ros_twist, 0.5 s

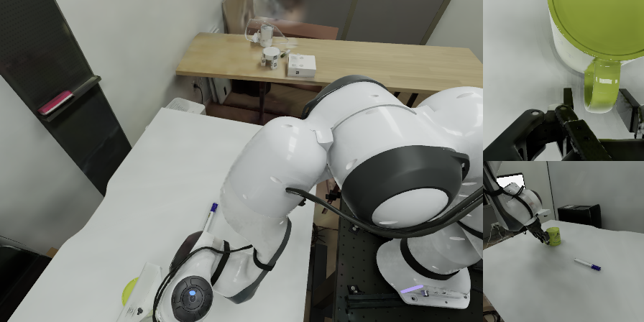R 601 263 42, 38 0 -93, 0 -100 0, 41. Camera 373 317 830, 17 -60 -78, -96 -27 0

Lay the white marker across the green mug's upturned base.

twist: {linear: {x: 0.001, y: 0.000, z: 0.001}, angular: {x: 0.00, y: 0.00, z: 0.00}}
gripper: {position: 0.040}
